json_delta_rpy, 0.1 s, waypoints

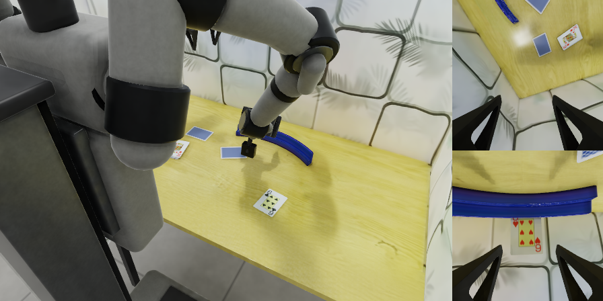R 515 -103 101, 84 3 -54, -2 100 2, 75. L 555 140 303, 1 0 -100, -91 43 -1, 75. Camera -262 -383 644, 68 37 -63, 48 -88 0

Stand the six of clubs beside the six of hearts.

{"right": {"position": {"x": -19.9, "y": -2.9, "z": 18.3}, "rotation": {"roll": -0.3, "pitch": -0.9, "yaw": -0.5}, "grip": 0.85}, "left": {"position": {"x": 0.0, "y": -0.1, "z": 0.0}, "rotation": {"roll": -0.1, "pitch": 0.5, "yaw": 0.0}, "grip": 0.84}}
